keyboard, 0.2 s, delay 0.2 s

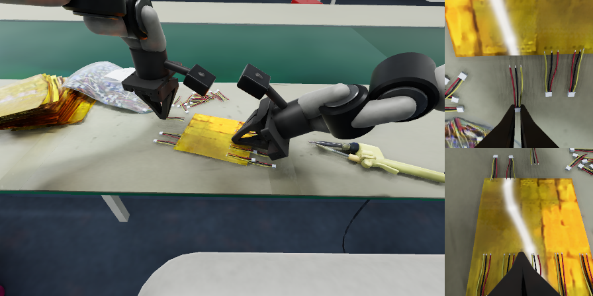R 33 288 304, -76 62 21, 27 0 96, 0. L -119 274 365, 0 100 1, -30 1 -95, 5. Base. Camera 302, 1 72 70, 100 -1 0

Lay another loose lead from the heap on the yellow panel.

L> f1 x5
